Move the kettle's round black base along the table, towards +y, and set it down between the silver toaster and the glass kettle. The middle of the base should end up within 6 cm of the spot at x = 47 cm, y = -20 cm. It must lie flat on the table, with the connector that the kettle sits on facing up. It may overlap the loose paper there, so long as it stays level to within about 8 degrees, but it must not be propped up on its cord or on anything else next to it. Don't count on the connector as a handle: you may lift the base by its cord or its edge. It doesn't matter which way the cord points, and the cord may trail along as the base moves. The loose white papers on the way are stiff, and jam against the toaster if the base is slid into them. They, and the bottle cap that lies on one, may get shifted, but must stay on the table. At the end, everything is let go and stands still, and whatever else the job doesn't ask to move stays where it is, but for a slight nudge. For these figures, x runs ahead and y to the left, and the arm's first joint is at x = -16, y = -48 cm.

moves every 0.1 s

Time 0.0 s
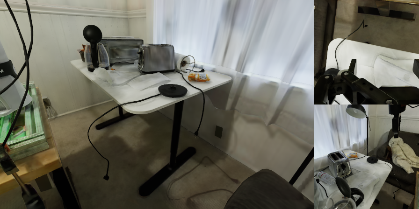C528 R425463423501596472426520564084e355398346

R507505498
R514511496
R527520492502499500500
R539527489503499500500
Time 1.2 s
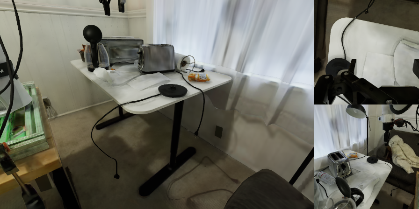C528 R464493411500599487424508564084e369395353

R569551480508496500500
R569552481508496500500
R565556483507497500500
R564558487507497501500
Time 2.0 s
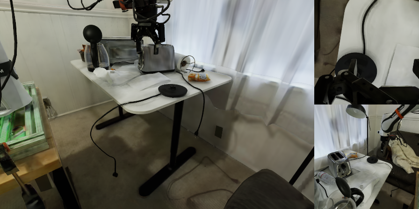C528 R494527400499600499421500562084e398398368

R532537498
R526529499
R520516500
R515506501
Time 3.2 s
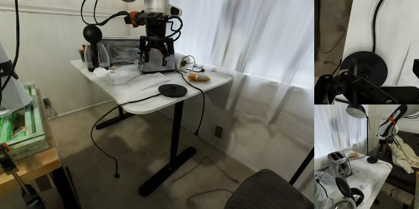C528 R501536400500600500421500561084e408402373

hold
hold
hold
hold
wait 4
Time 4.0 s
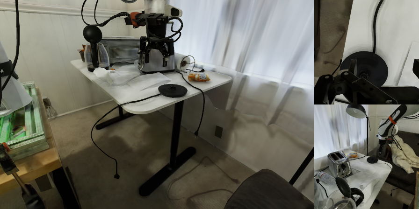C528 R501536400500600500421500561084e409403374

R499511499500500500470
R498523497500499500470
R497543493500497500473
R496559490499495500483
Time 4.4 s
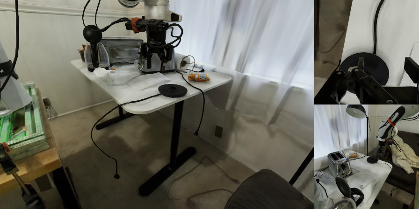C528 R502542400500600501420500559059e412405375

R495565489499495500492
R496565490499495500500
R497554493500497500500
R499543495
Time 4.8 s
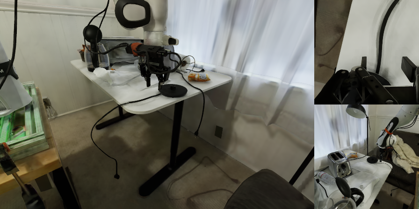C528 R500561397500600500417500556055e421411379

R500531497
R502523499
R503516500
R503513501
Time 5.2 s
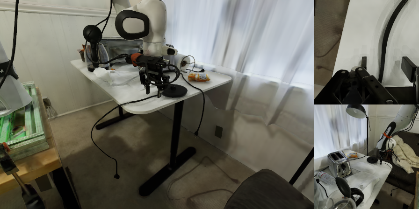C528 R500568396500600500417500556055e426415381

R503510501
R502508500
R502506500
R501503500
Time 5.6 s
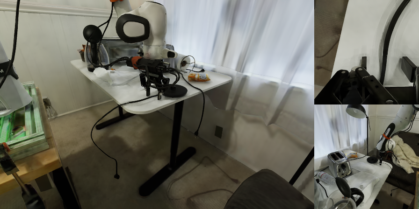C528 R500570397500600500417500556055e428417381

R501502500
hold
hold
R501500500500499500460
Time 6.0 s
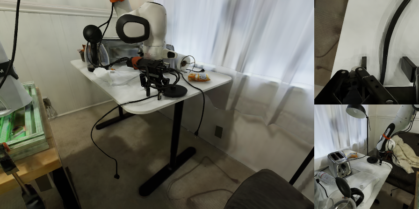C528 R500571397500600500417500556054e428417381

R501500499500499500460
R501500500500500500460
R500501500500500500460
R498502499500500501467
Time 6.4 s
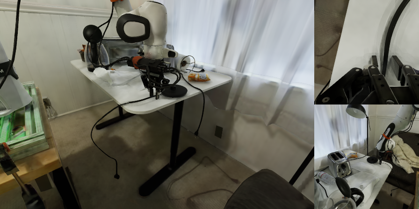C528 R501570397500600500417500555020e428417381

R497500498500500501476
R496500497499500501485
R496500498499500501494
R496500499499500501495
R496500499499500501495
R496500499499500501495
R496500499
R496500499
R496500499
R496500499
R496500499
R496500499
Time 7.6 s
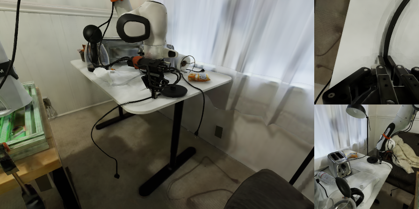C528 R501570397500600501417500555006e428417381

R496500499
R496500499
R496500499
R497500499
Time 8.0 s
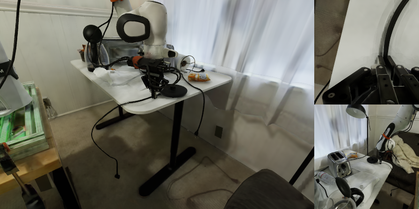C528 R501570397500600500417500555006e427417382

R497500498
R497500498
R497500499
R497500499
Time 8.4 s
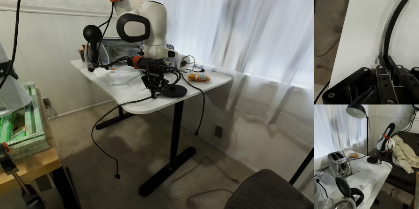C528 R501570397500600500417500555006e427417382

R497500499
R498500499
R498500499
R498500499
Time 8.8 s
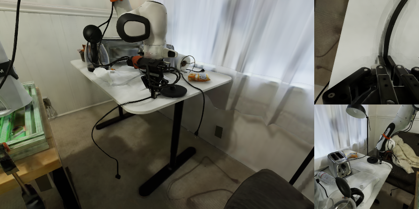C528 R500570397500600500417500555005e427417382

hold
hold
R500493500
R501487501
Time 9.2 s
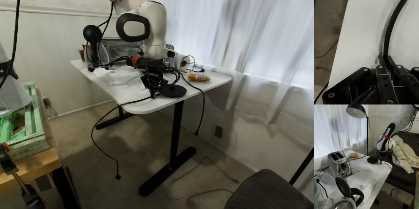C528 R499570397499600499417499555005e427416381

R502474503
R506462505
R510446509
R512434511502500497495
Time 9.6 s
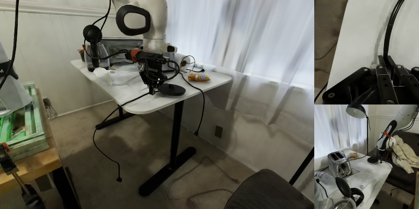C528 R498565397497600498417498555005e424414381

R512422514502500497495
R511414515502500496495
R504410523502497496495
R498409530502494496495
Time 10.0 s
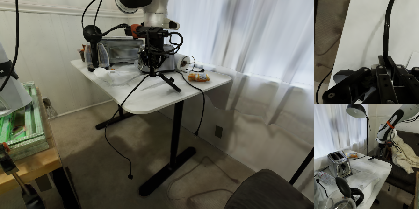C528 R499545400497600498416498555005e413405376

R485421543502490497495
R474432552502488497495
R464452561503485497495
R457467565503484496495
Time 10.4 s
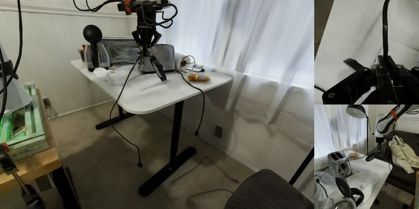C528 R489526415497600498410498543005e399399372

R453479565503483496495
R451485564502482497495
R452487564502482497495
R454486565503481497495
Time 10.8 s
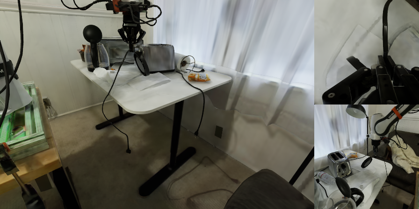C528 R473525431496600497404497528005e394398372

R455486566503482496495
R456485568504482496495
R460487571504483496495
R463488575504483497495
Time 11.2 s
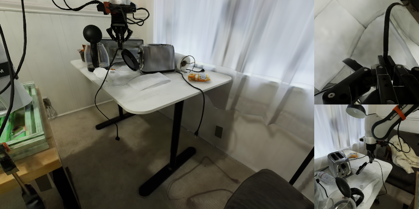C528 R456525449497600496401497510005e390397375

R473491579504485497495
R482494584504486498495
R492498583504489498495
R498501580504491499495
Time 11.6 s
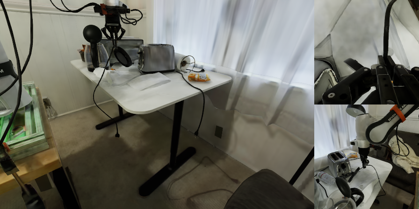C528 R444525467499600497400499494005e391399381

R504502573503494499495
R507501567503497500495
R509499558503498500495
R509497552503499500495
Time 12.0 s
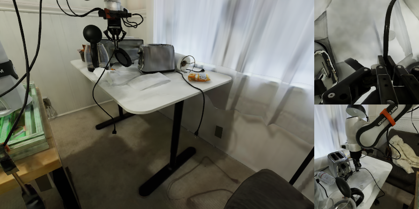C528 R443528482499600497401499489005e396404391

R509494540503500500495
R508492532503500499495
R508490525503500499495
R507489522504500499495
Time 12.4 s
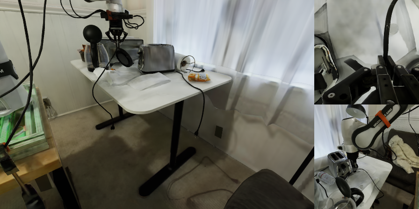C528 R443529486499600497401499490005e398406394

R506489521504500500495
R506489520504500500495
R505490518503500500495
R503494513
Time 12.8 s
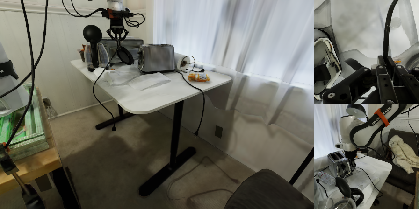C528 R445527490500600499401500489005e399406395

R501498507
R500501502
hold
R500501498
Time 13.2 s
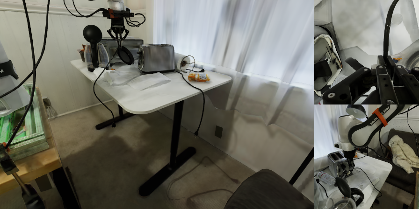C528 R445527491500600499401500489005e399407395

hold
hold
R498499499
R498499500
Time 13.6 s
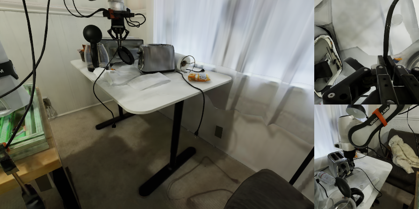C528 R445527491500600499401500490005e400407395

R498499499
hold
hold
hold
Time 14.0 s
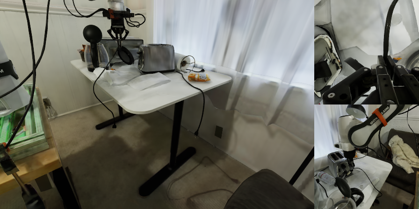C528 R445527491499600500401499490005e400407395

hold
hold
hold
hold
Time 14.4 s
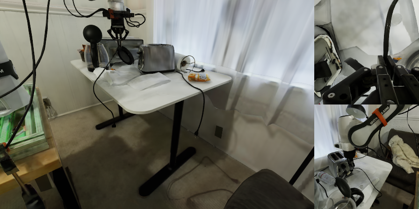C528 R445527491499600500401499490005e400407395

hold
hold
hold
hold
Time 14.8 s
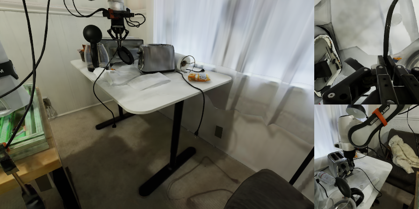C528 R445527491499600500401499490005e399407395

hold
hold
hold
hold
hold
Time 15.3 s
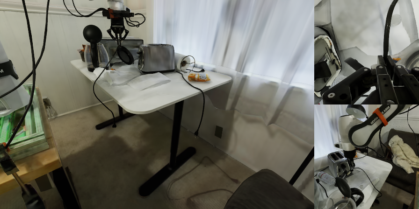C528 R445527491499600500401499490005e399407395

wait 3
R501509501
R501517501
R501529501
R502538502
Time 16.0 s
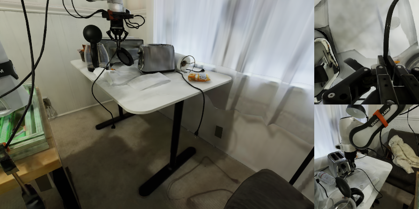C528 R444530489499600499401499490005e400407396

R502545501
R503548499
R502547496
R502544493
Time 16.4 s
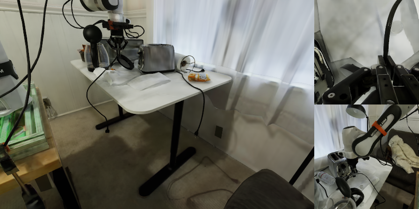C528 R443542487497600499401497490005e402410399

R502544494501499497495
R502544495501499497495
R503545498501499497495
R504545501501499497495
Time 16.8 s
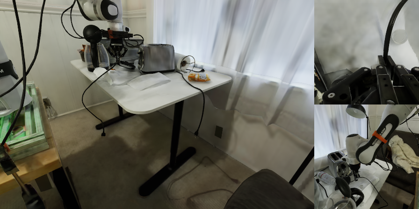C528 R442551484497600499401497490005e404412401

R504541504
R504537505
R504530506
R504525507
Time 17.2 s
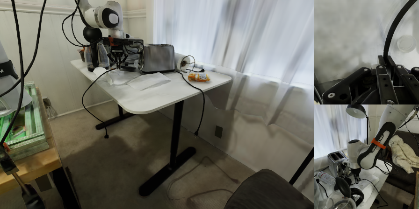C528 R442560483497600499401497489005e407416405

R504521508
R504518508
R504515509
R504513509
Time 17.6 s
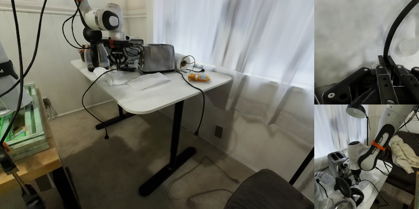C528 R442562483497600499401497488005e408417406

R504512509
R504511509
R504511509
R503511508
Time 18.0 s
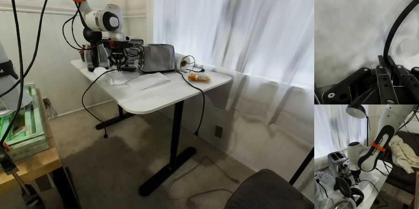C528 R442564484499600499401499489005e408418406

R502508507
R502505504
R502501502
hold
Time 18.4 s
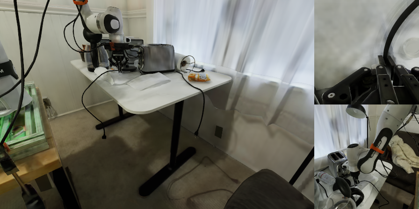C528 R443566485500600500401500489005e409420408

R500498499
R499498499
R499498498
R499498498
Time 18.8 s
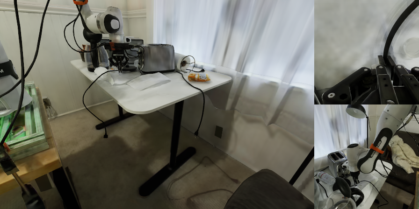C528 R443566485500600500401500489005e409420408

R499498498
R499498498
R499498498
R499498498
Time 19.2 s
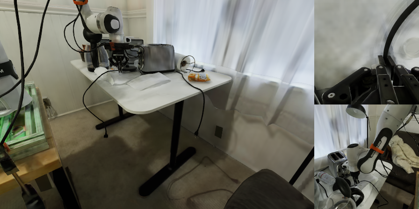C528 R443566485500600500401500489005e409420408

R499498498500500500540
R499497498500500500540
R499491498500500500540
R499486498500500501540
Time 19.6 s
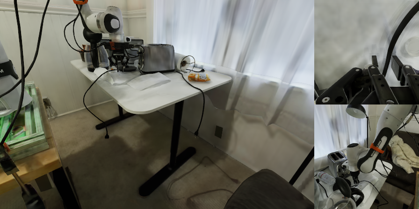C528 R444565486501600500401501489029e409419408

R498475498500500501540
R497465497499500501540
R495451497498500502540
R494440499498500502534
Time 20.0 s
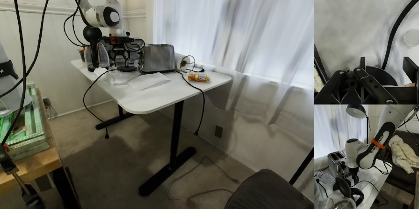C528 R445558487502600501401502489059e407416405

R493435503498500503525
R493435507499501503517
R494443509499500504508
R495452510499500504500
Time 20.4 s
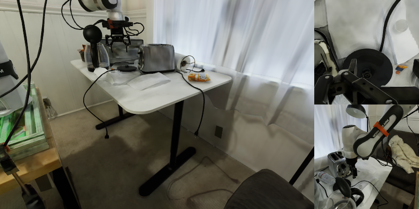C528 R445536490504600501401504489084e401409398

R495465508499500504500
R495474507498500504500
R495486505498500505500
R494493503498500505500
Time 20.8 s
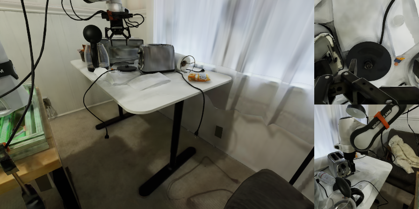C528 R445528492504600501401504490084e399407396

R494498502499500505500
R494500501499499505500
R494501501499499505500
R494501501499499505500
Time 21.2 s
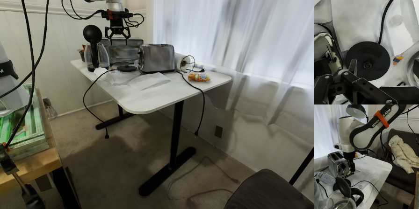C528 R444528492502600500401502490084e399407395

R496500501499499504500
R498501502
R500502502
R500503502
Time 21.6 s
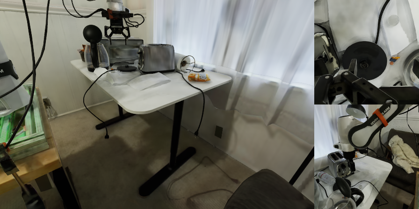C528 R443527492500600500401500489084e399407395

R500503502
R500502501
hold
hold
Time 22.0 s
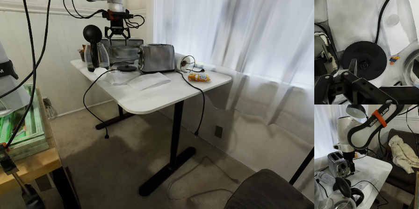C528 R443528493499600500401499489084e400408396

hold
hold
hold
hold
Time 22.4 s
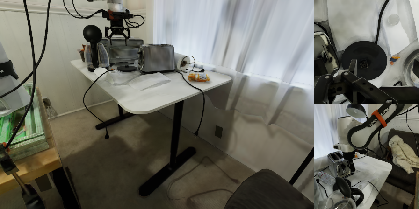C528 R444528493499600500401499489084e400408396

hold
hold
hold
hold
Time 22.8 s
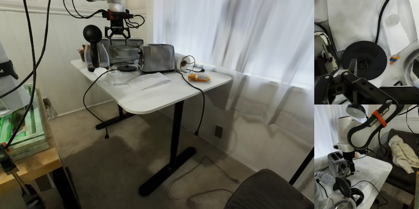C528 R444528493499600500401499489084e400408396

hold
hold
hold
hold
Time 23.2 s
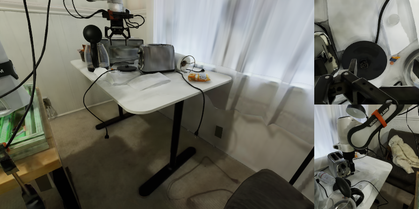C528 R444528493499600500401499489084e400408396

done
